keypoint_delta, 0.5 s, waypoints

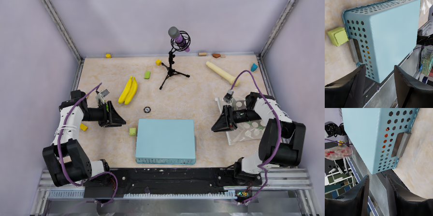R 214 833 354, -87 48 6, 49 87 11, 25. L -213 808 376, 78 57 27, 62 -78 -11, 44. Camera 964, -3 87 48, 100 3 0

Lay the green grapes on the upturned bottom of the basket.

R530448485502501496497494489 L466464585424612513322562488
